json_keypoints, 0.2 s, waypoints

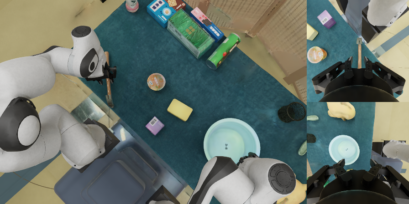R 331 -256 317, -2 1 -100, -100 0 2, 85. L 245 378 120, -13 -26 -96, -79 61 -6, 40. Camera 174 -7 1238, 14 14 -98, 71 -71 0
{"right": {"points": [333.1, -256.8, 437.1, 383.3, -256.1, 316.1, 278.4, -255.9, 318.1]}, "left": {"points": [260.3, 409.4, 234.6, 221.3, 396.6, 117.9, 268.7, 359.8, 121.6]}}

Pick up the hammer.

{"left": {"points": [257.9, 409.4, 233.4, 217.6, 397.6, 117.0, 264.9, 361.0, 119.8]}}
